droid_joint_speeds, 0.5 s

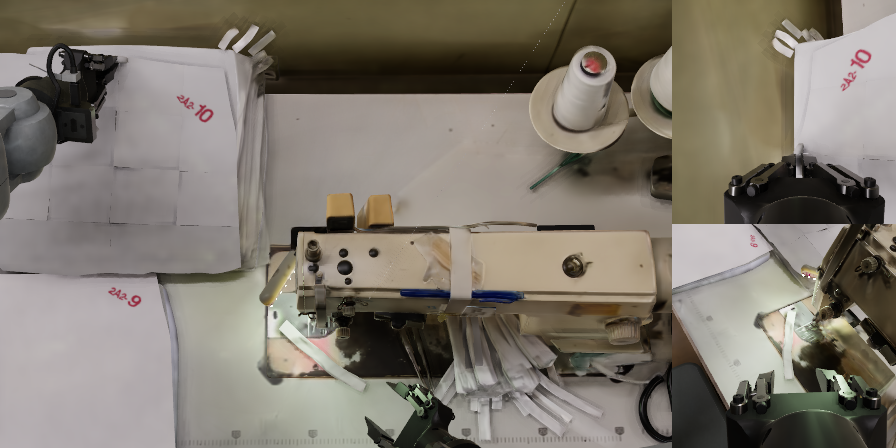R joints 22 32 -114 135 63 -15 44, 313 -87 114, 51 40 -76, 80 -54 26, 50. L joints 146 61 -63 -58 -44 -2 1, 766 261 146, 70 -23 -67, -69 3 -73, 8. Camera 114 -30 1335, 33 0 -94, -1 -100 0

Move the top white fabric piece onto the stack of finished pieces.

[0.00, 0.00, 0.00, 0.00, 0.00, 0.00, 0.00, 0.44, 0.13, 0.09, -0.03, 0.25, -0.03, -0.08, 0.04, 1.00]
